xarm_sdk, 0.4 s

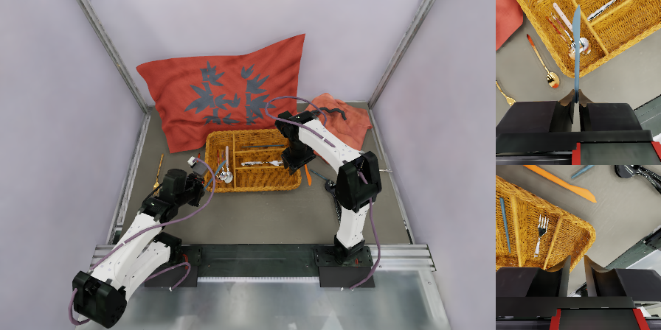R 298 -131 129, 2 -15 -99, -88 -48 5, 28. L 215 207 110, 65 -37 -67, -50 -87 -1, 8. Camera -165 -2 963, 50 4 -86, 0 -100 -4
right.set_servo_cartesian([298.3, -131.4, 129.4, 176.8, -8.4, -61.1])
right.set_gripper_position(269)
left.set_servo_cartesian([214.7, 207.0, 109.6, -179.4, -48.1, -30.3])
left.set_gripper_position(73)

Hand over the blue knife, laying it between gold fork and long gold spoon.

right.set_servo_cartesian([315.4, -194.5, 130.2, 179.0, -14.3, -67.2])
right.set_gripper_position(268)
left.set_servo_cartesian([234.7, 251.1, 111.6, -179.9, -46.8, -21.4])
left.set_gripper_position(0)
